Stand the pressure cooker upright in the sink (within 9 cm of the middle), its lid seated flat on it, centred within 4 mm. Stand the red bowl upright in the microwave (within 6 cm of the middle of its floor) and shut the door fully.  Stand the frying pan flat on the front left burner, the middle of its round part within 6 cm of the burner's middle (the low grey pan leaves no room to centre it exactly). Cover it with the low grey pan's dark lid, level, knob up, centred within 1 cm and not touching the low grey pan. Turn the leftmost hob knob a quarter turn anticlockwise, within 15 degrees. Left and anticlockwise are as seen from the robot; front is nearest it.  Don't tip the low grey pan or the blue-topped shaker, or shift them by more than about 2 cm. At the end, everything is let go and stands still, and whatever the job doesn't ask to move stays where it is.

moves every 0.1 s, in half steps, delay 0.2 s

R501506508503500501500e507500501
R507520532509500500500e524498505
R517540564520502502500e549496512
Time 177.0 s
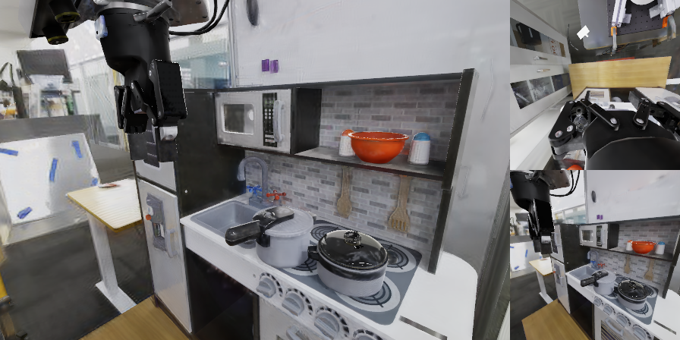C516 R468525330505599486430514571088e371420276

R525562598529506502500e575494526
R536582617534512503500e595494543
R549594623534518498500e605498565
R562600617531524495500e604502588
R575594602525528487500e592508606
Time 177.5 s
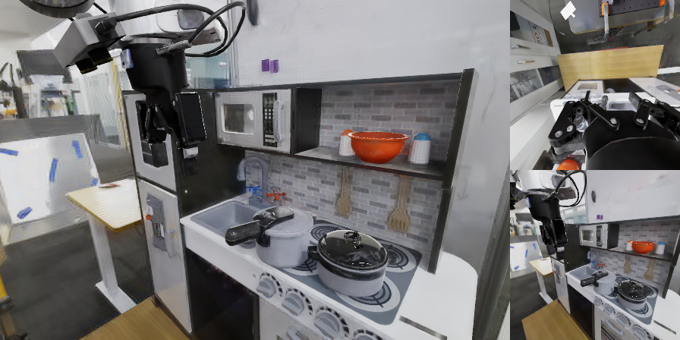C516 R473535346506600504432501573088e381420280

R588580582520530480500e575514616
R597558562515530474500e553516617
R597538547511526471500e536518608
R585520535508522473500e522518591
R566506526505516481500e509514570
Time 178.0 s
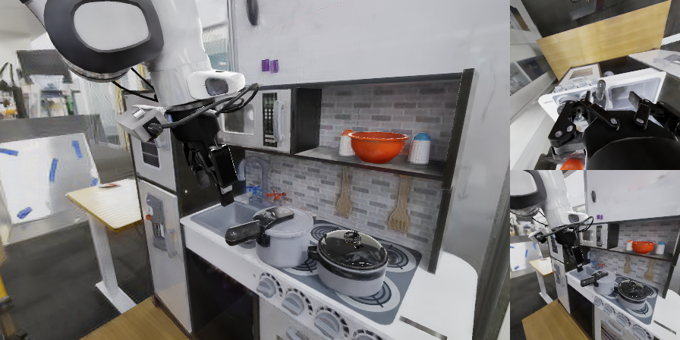C516 R486550360520597517444497583088e394421295

R545496518503512486500e501510548
R529492511501508493500
R518492507500504496500
R513492505
R511492504
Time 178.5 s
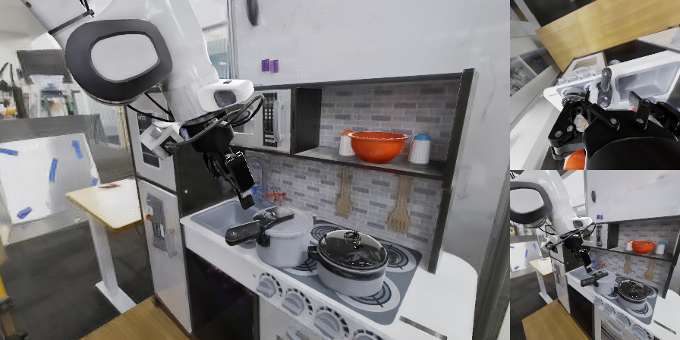C516 R492551363529594517449500586088e396423304

R511494504
R508496503
R506498504
hold
hold
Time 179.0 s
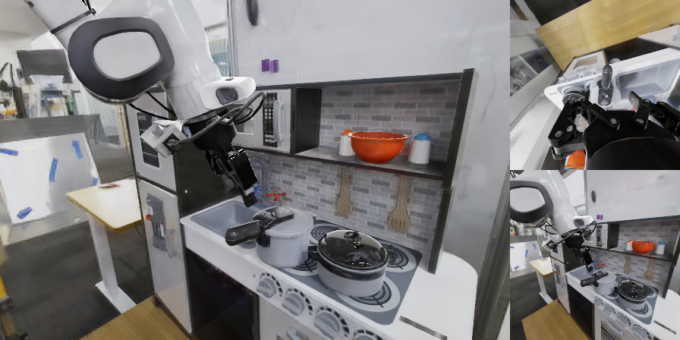C516 R494550363530594517450500586088e396423305

hold
hold
hold
hold
hold
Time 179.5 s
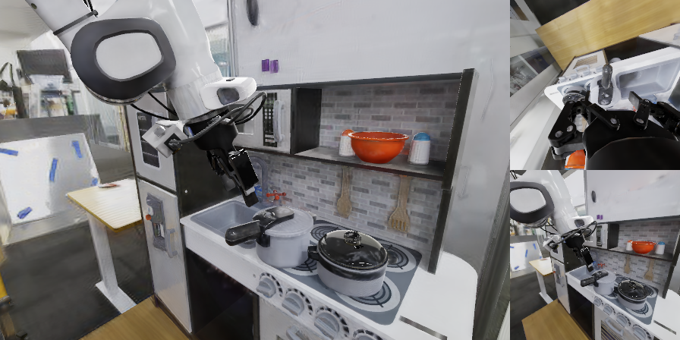C516 R494551364530594517450500587088e396423306

R504538505501502502474
R511576510501502502474
R519608514497500499477
R526630510494498496486
R526622504492498497500
R522604501495496498500
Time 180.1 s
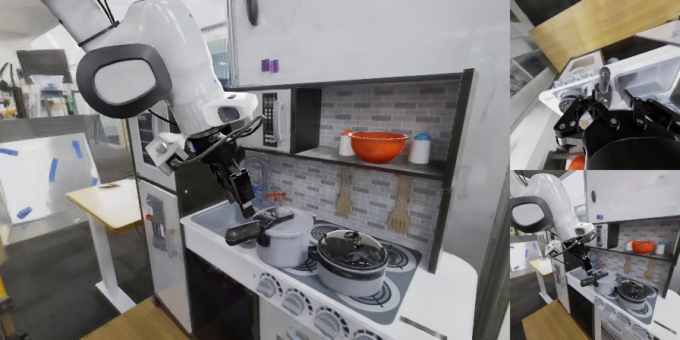C516 R494558366529594519452497588064e398426313

R522572499
R518546501
R516520502
R512506503
R510498502
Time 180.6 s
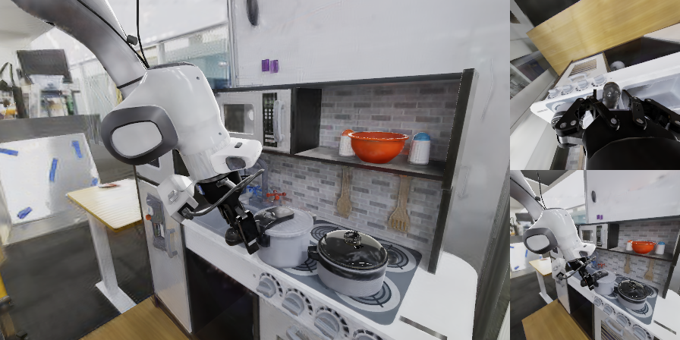C516 R495576366529594516453499588061e407434325

R507496501
R506498499501496497460
R505498498501496497460
R505498498499498498460
R503498497499498498460
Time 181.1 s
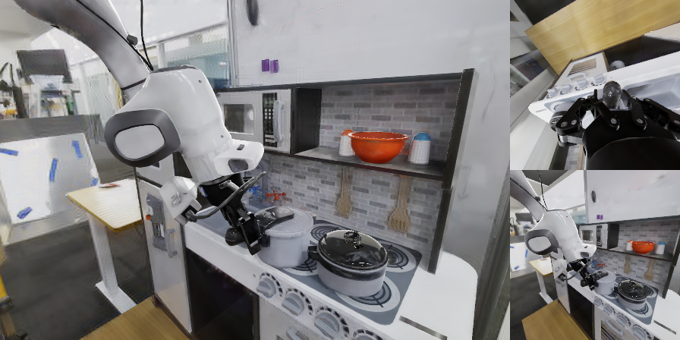C516 R496576367529594517452499588053e409435326

R502498499499500498461
R500500500500500500470
R500500500500500500470
R500500500500500500470
hold
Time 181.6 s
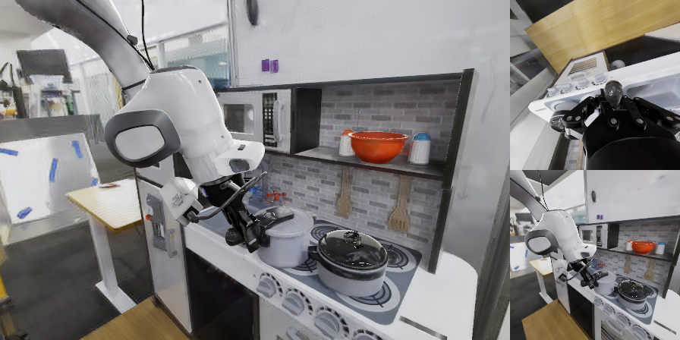C516 R497576366529594517451500587029e409435325

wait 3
R496488502
R493478505
R486458508
R480440513
R474446511
R470460506
R472478497
R476488491501502506490
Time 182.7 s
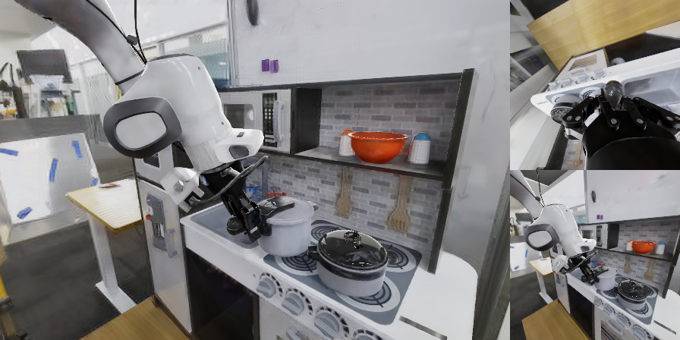C516 R497570369532593517450501587029e405433325

R480492489
R482490493
R485490496
R488490498
R492494501
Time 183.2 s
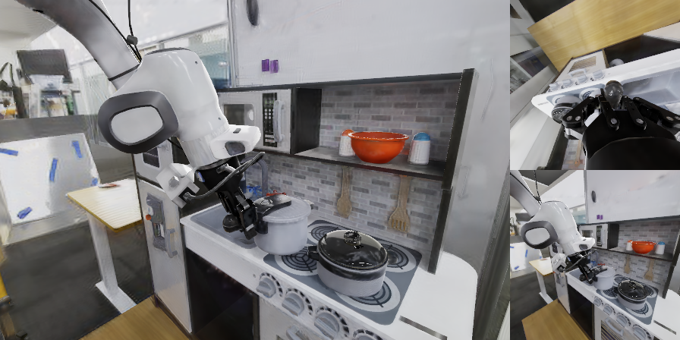C516 R496570368530594516451501587029e404432324

R498498501
R500500500
hold
R504502500
R503502501
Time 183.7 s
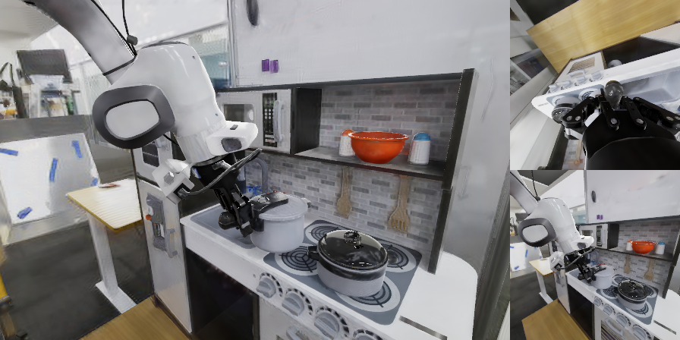C516 R494568368529594517451499587029e403431322

R503502501
R503502501
R503502501
R504502500
R504502500
R502502514499480498490
R501502528499462498490
R502502539500446500490
R506496543502438499490
R507494547504436500490
R506492550504434500490
R503492553505434502490
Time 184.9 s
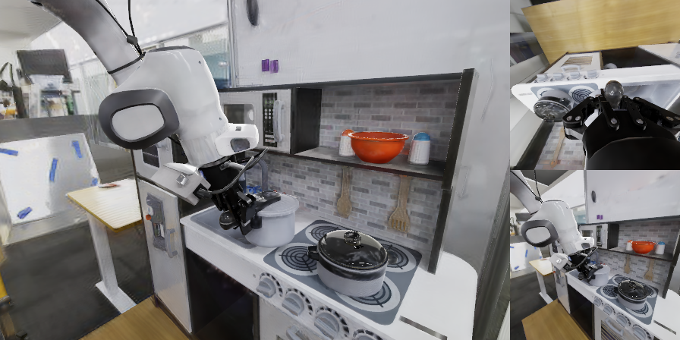C516 R493570372524595522430501572029e406431320

R502492554505434502490
R502496556505434502490
R501502558504434500490
R495520570504434500490
R489538581504434500490
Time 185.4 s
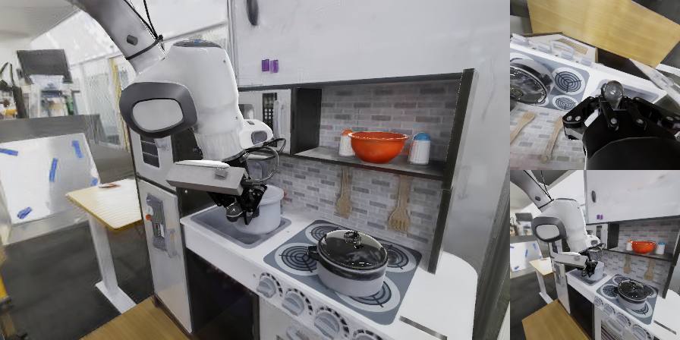C516 R492568379512595530407500537029e411432318

R481560591505440502490
R477576597505448502490
R484584592505450502490
R492588586505448502490
R512580567505444502490
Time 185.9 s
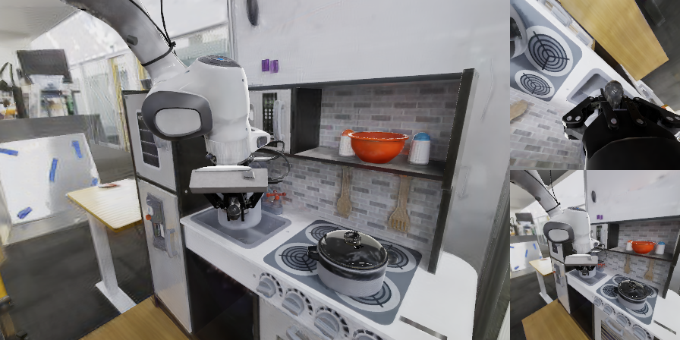C516 R487574392500595532400500500029e416437321

R529572553505440502490
R539564540505446502490
R539560535506454504490
R529554531506470504490
R518548531506480504490
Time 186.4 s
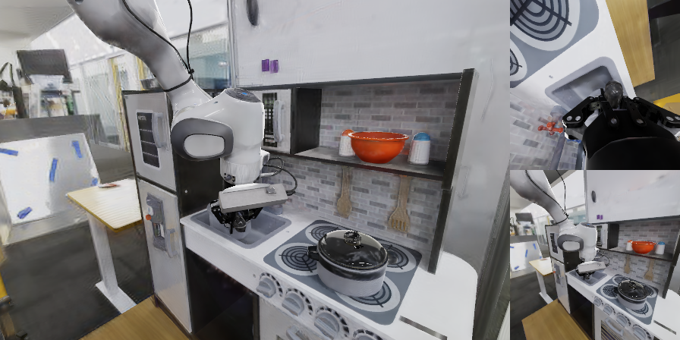C516 R488587400490595529406500467029e425447328

R508532529506488504490
R503520527506492504490
R501508523506496504490
R499506518506496504490
R498506516505496502490
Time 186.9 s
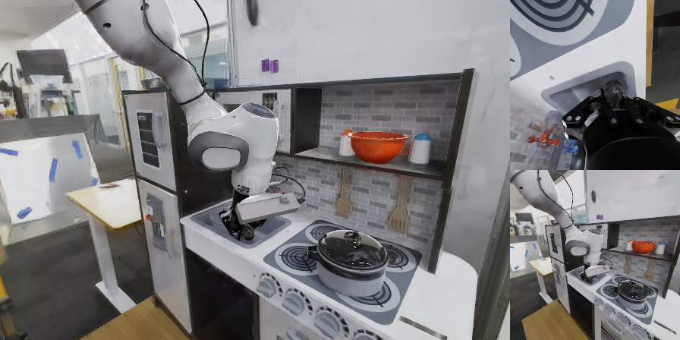C516 R491593402487595528409500458029e430454330

R498506516506496504490
R499506513505498502490
R501506508
R502504505
hold
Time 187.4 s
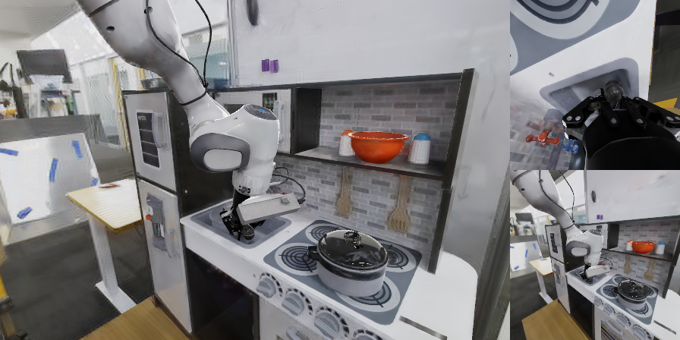C516 R491593403485594530410500457029e431455330

hold
hold
hold
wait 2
R497500499500500500517
R497500499500500500517
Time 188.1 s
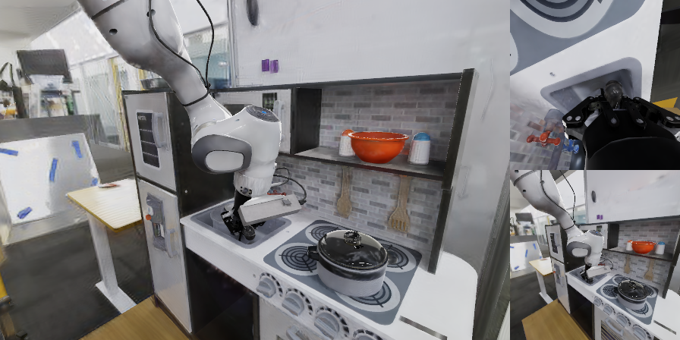C516 R491594404485594531410500457029e432455329

R497500499500500500517
R497500499500500500511
hold
hold
hold
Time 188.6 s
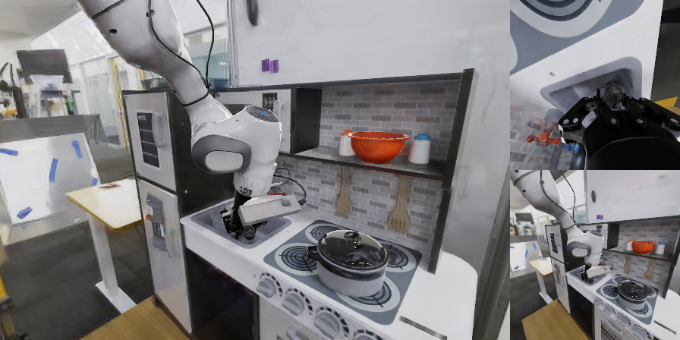C516 R491594404485594531410500457046e432455329

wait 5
R501476493509500505500
R503450488522500510500
R508422479527502512500
R512396467528504514500
R513376455520512511500
R509364450514516507500
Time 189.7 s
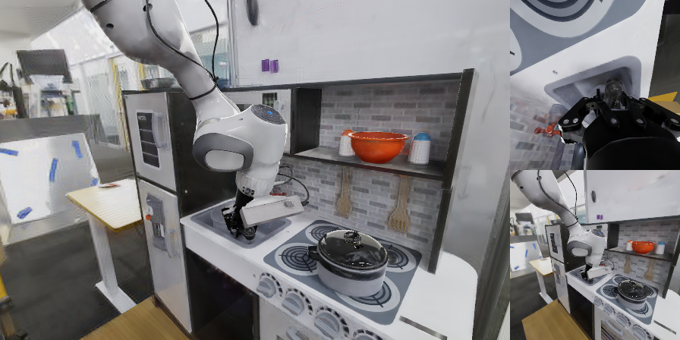C516 R492589404482590539409500458047e433453325

R497360453508534503500
R485360456503548503500
R476364456499562503500
R477368451496568502500
R478370451496572500500
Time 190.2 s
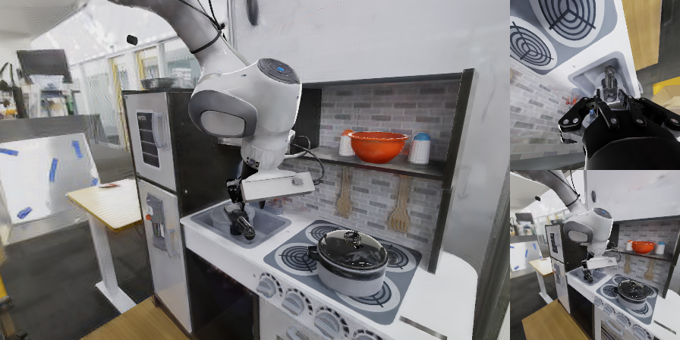C516 R497567398487585550403500474047e426441315

R480372450494572501500
R489370455496574500500
R496368460496574500500
R510366472497574499500
R519364483499574498500
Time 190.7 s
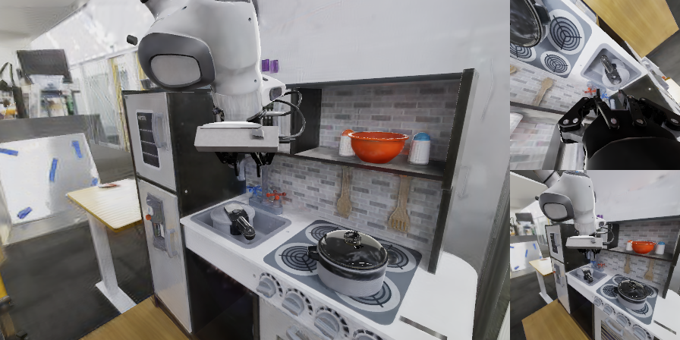C516 R496541392510586550402499522047e407427307

R536362502501572497500
R546368515503570497500
R539404514503552497500
R552440534503536497500
R565472550501522497500
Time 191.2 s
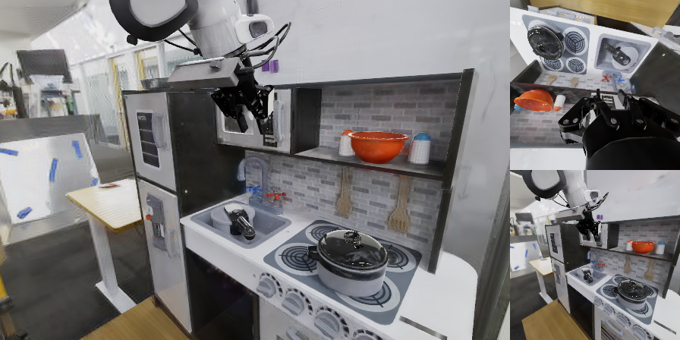C516 R501519393529586542418500557047e397422302

R572496556499514498500
R574510559500508500500
R563516549
R553514540
R538506527
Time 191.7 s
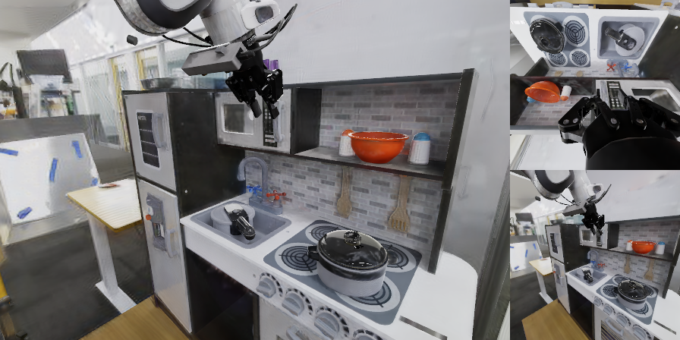C516 R508514400535584541425499566047e400424305

R525500517
R518496512
R514494507
R513494505497504499460
R512496503496504500460
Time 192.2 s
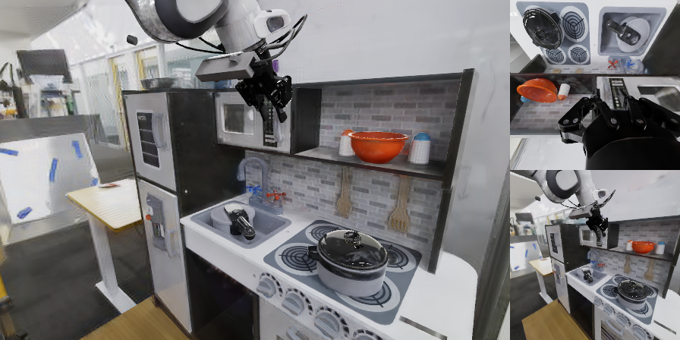C516 R512516404535584541425499566047e404426308

R510498502496502500460
R508500503498502501466
R505500502500500500475
R502500504500500500481
R502500504500500500481
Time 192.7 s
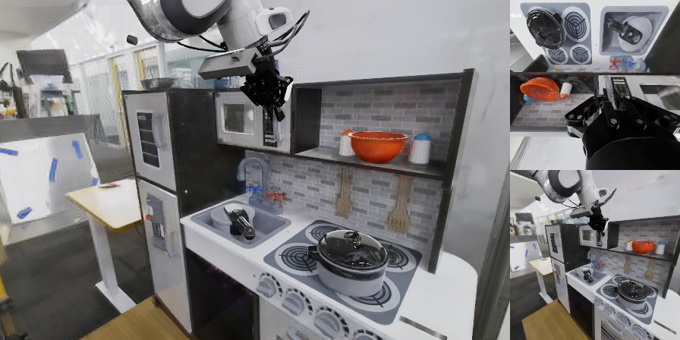C516 R514515404535585539426500567019e405426309

R502500504500500500481
R502500504
R502500504
R502500504
R502500504
R489500496502508499490
R478500485502514499490
R453500466502528499490
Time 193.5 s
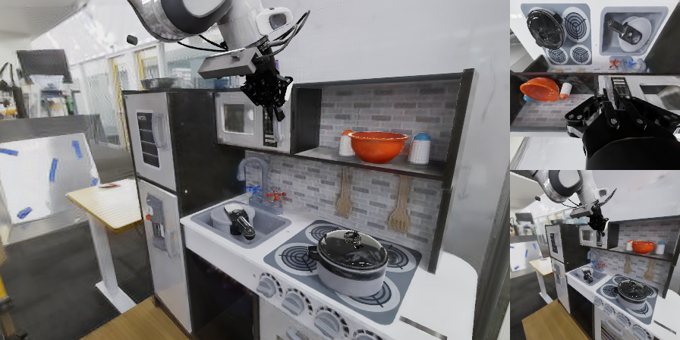C516 R514515404535585539426500568019e405426309

R427500449502538499490
R395500435502546499490
R371500423504552500490
R352500427505556502490
R341500432508556503490
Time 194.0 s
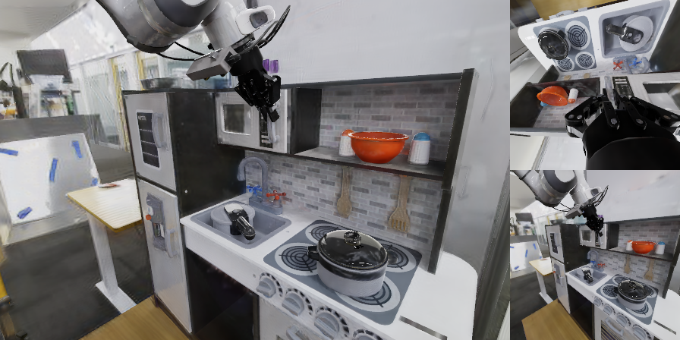C516 R507515399545585527444503583019e399424305

R335500443506556504490
R332500455506556504490
R331500469505556502490
R332500480507554501490
R334500494506552499490
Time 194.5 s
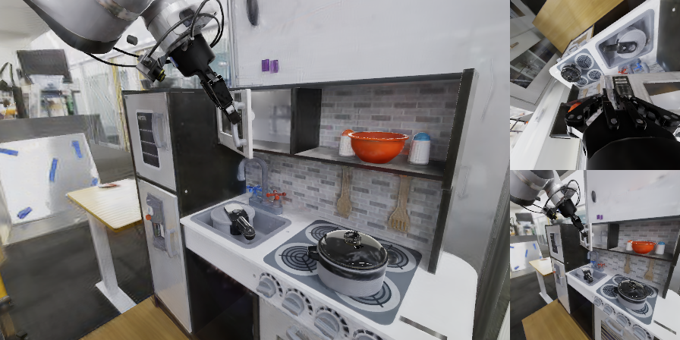C516 R488515390551585511475502597019e387420296

R339500505506550499490
R345498520504550498490
R351498528504550500490
R364498538503548501490
R379500542503546503490
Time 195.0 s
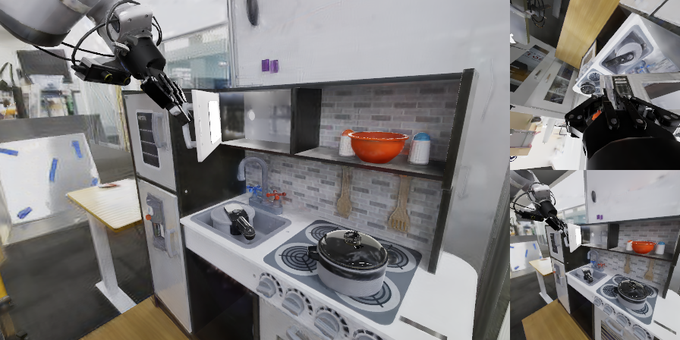C516 R462516389553584492513501599019e379419293

R406500539502538504490
R422500536501532506490
R449500524501520506490
R469500514501510506490
R484500507501502506490
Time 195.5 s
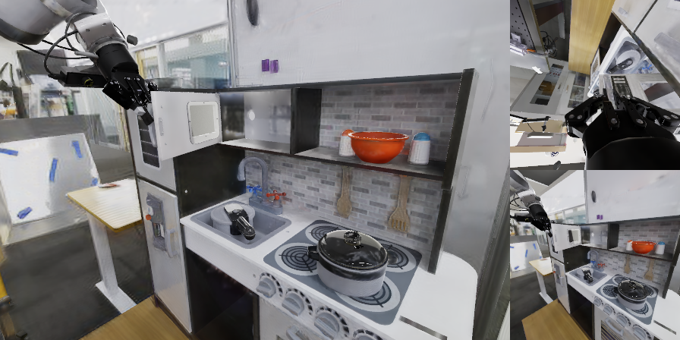C516 R442515396551583478541499591019e380420299

R488500503501500506490
R490500502501498506490
R490500502501498506490
R492500501501498506490
R494500501
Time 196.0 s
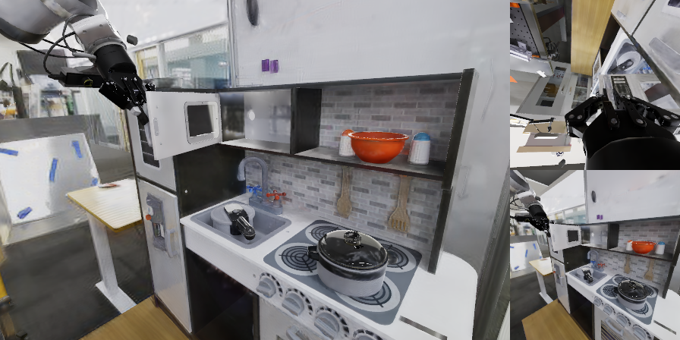C516 R441515397550584477543499590019e380420301

R496500500
hold
hold
hold
hold
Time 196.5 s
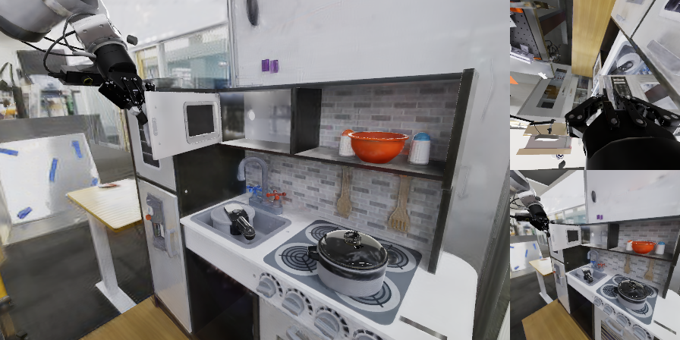C516 R440516397548585478543499590019e380420301

hold
hold
hold
hold
R499498498500500500525
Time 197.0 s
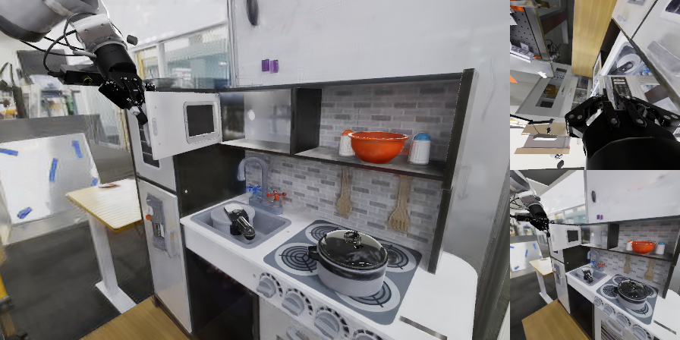C516 R440516397548585478542500591019e380420301

R499498498500500500525
R499498498500500500525
R500500491499502498517
R502504488499504498508
R502506488
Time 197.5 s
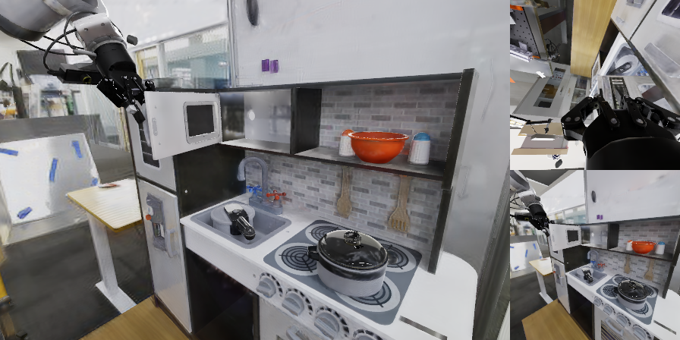C516 R440515398548585479541499591044e380420301

R502506488
R502506488
R502504488
R500502491
R502500495
R501498497
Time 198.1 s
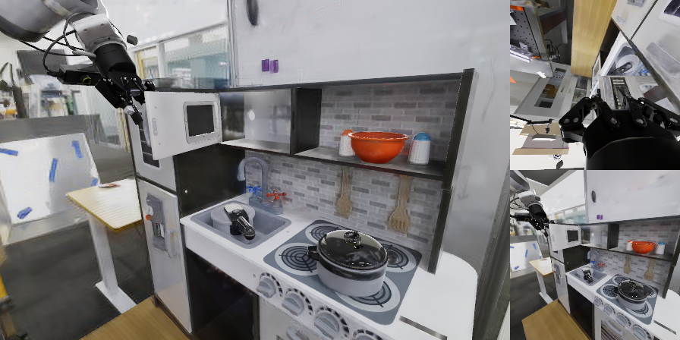C516 R440516397548585478542500591044e380420301

R486472504
R472448510500498500500
R471410508502488510500
R472382510506476519500
R498366501508460527500
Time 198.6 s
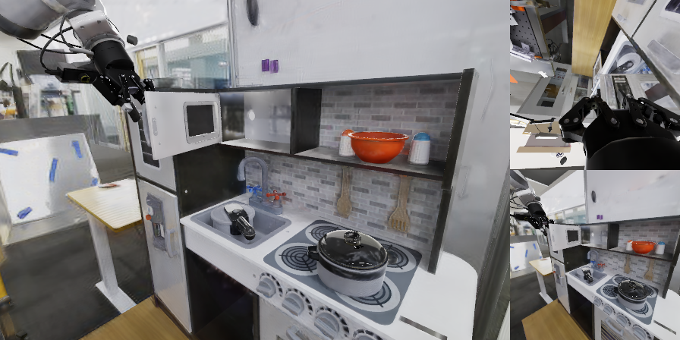C516 R438511397548585478542499591044e378420298

R526360491507450532500
R573396481504442529500
R607436480501436523500
R631478486500434520500
R643504492500434515500
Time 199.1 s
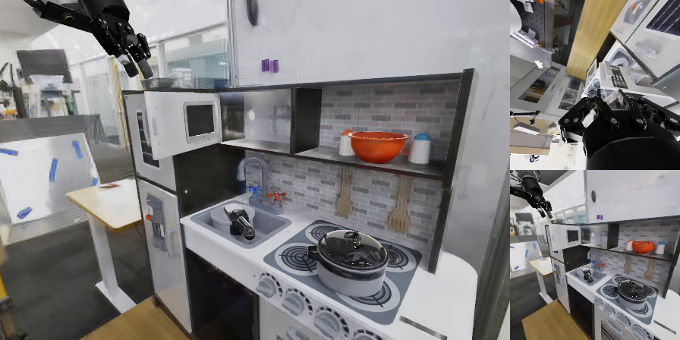C516 R443490394539592492519500598044e375419288

R648516494498434512500
R650518498500432509500
R652520497501432506500
R654518498503430503500
R655520496507430497490
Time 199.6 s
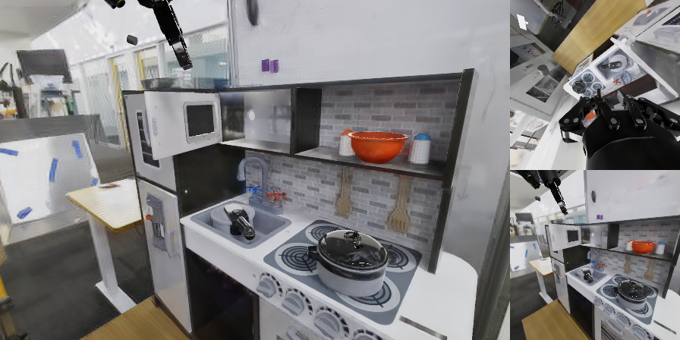C516 R472489387531595507476501597044e380419286

R656522493512430493490
R650528489516432487493
R645530487520432480500
R635534485523434477500
R621538482524438474500
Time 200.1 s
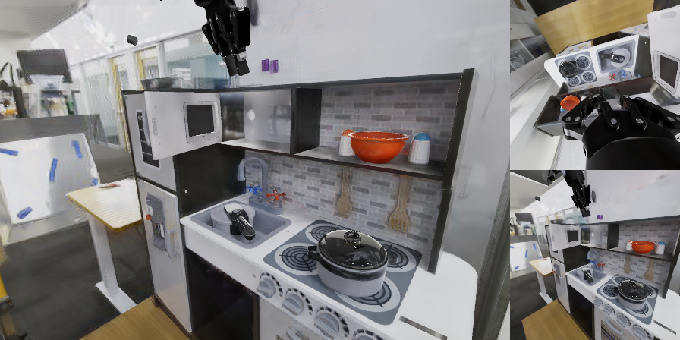C516 R496493382526593526441494581033e387419289

R589530489516456478500
R582532488518460477500
R560522498513470479500
R568524492516466478500
R562520493511474480500
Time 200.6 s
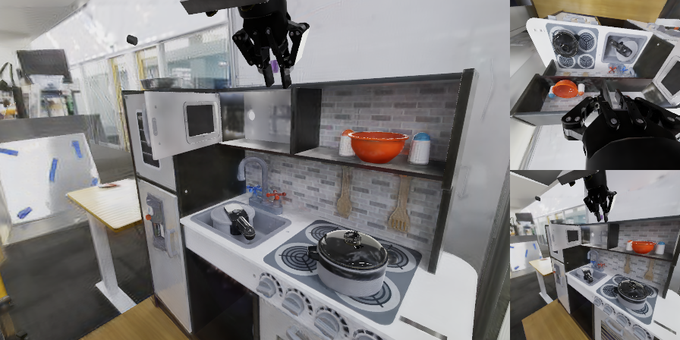C516 R513499377524584548418491557033e394421293

R580526483516466478500
R595532478522458475500
R610538472527450473500
R625544465530446469500
R631546465529444468500
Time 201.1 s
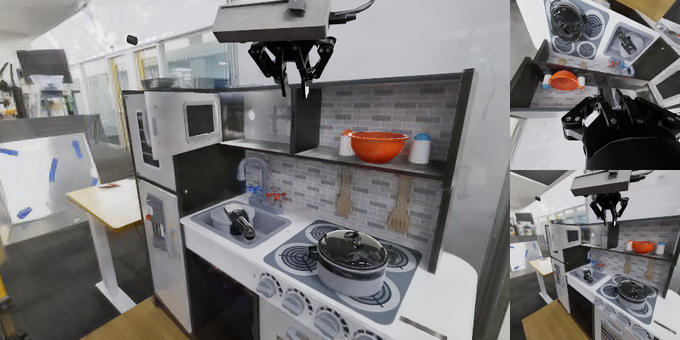C516 R521503373520573565408493537033e400423297

R631550469529444466500
R630556474529444466500
R629560476529444466500
R601552491517458475500
R573544503508474483500
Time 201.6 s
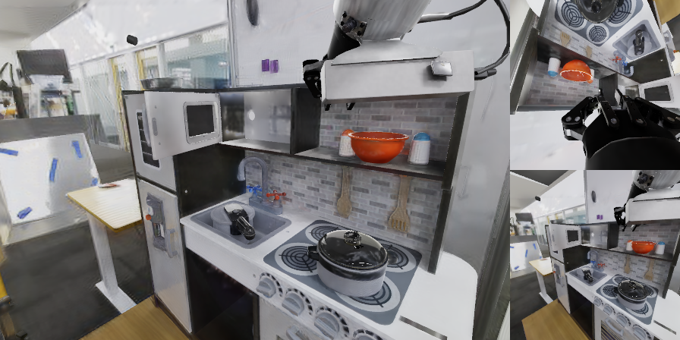C516 R539509363505551586400507501033e421433305

R547528517500486491500
R528512525499490494500
R520504522499494494500
R518506512498496496500
R515510504
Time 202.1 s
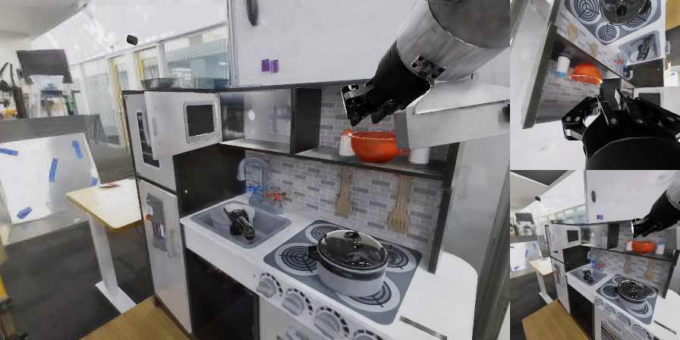C516 R547513363499548588401512492033e434443306

R512512502
R506510499
R504504498
hold
R497494499
